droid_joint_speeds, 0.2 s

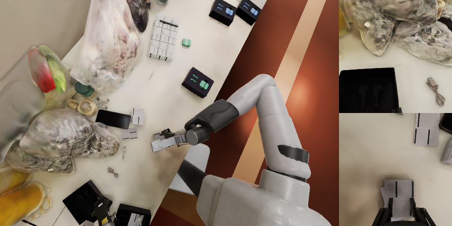R joints 4 68 -39 -132 83 53 -37, 287 -177 56, 32 20 -93, 54 -84 0, 30. L joints -16 48 39 -97 -43 36 -6, 488 180 38, 58 -40 -71, -57 -82 0, 2. Camera 409 -186 782, -15 -18 -97, -93 -31 20

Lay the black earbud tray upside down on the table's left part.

[0.04, 0.02, -0.05, 0.00, 0.01, -0.03, 0.00, 0.57, 0.01, -0.03, 0.04, 0.08, 0.04, -0.07, -0.01, 1.00]
